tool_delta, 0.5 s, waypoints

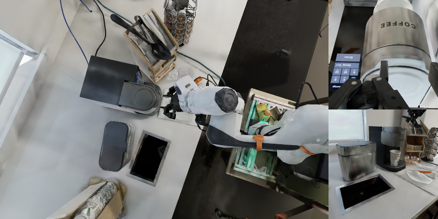R 3 800 119, -51 85 12, -23 0 -97, 47. Camera 1163, 0 99 11, 100 0 0

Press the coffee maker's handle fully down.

R512499465501496500540
